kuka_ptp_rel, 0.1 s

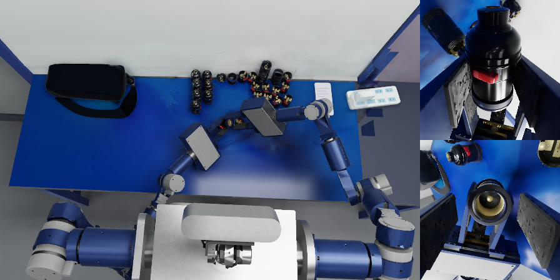R joints -63 76 64 -87 62 77 50, 447 -37 126, 12 73 -67, -34 -61 -72, 53. L joints -63 -115 123 -103 -20 20 -83, 447 -6 97, 76 -62 -19, 57 50 65, 35. Camera 1 37 1297, 30 0 -95, 5 -100 1

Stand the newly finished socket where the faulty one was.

R: PTP_REL {A1 -0.04, A2 -0.56, A3 0.28, A4 -0.66, A5 0.46, A6 0.45, A7 0.22}
R: GRIP(53.9)
L: GRIP(0.0)
